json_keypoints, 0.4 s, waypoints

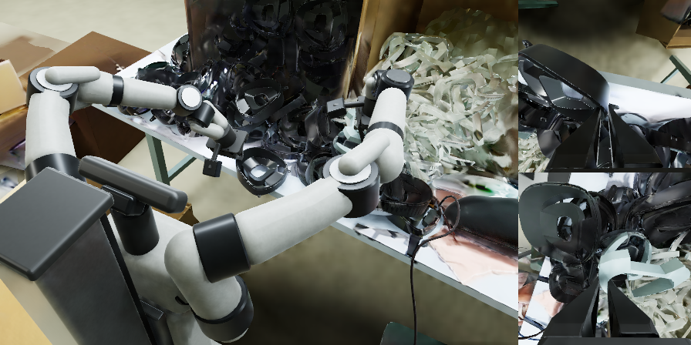R 542 -227 156, 4 7 -100, 91 42 7, 11. L 446 83 44, 38 -16 -91, 1 98 -17, 11. Camera -304 -370 843, 63 33 -70, 46 -89 0
{"right": {"points": [536.5, -235.2, 276.0, 527.6, -233.8, 155.4, 555.7, -221.0, 157.4]}, "left": {"points": [400.5, 102.9, 153.2, 446.2, 98.7, 41.2, 445.9, 67.8, 46.7]}}

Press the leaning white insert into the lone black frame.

{"right": {"points": [523.1, -213.6, 278.2, 524.9, -215.0, 157.8, 540.5, -202.7, 159.5]}, "left": {"points": [422.2, 107.3, 155.5, 464.6, 89.7, 44.2, 460.6, 70.4, 47.6]}}
